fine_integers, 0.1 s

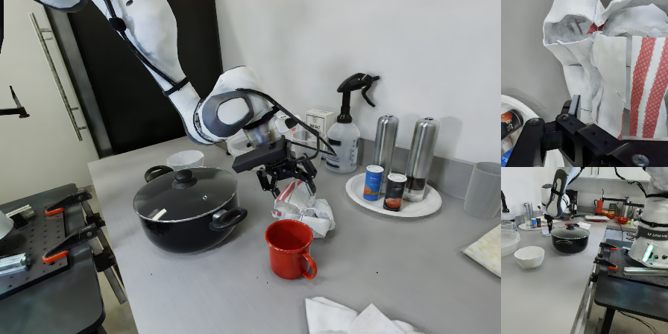R 640 -309 50, 19 -37 -91, -42 81 -42, 89. Camera 248 -681 409, 51 74 -44, 80 -60 -9
63982,-30888,5043,-7044,28877,-6358,8869

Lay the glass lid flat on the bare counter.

64027,-30888,5072,-7045,28860,-6366,8924
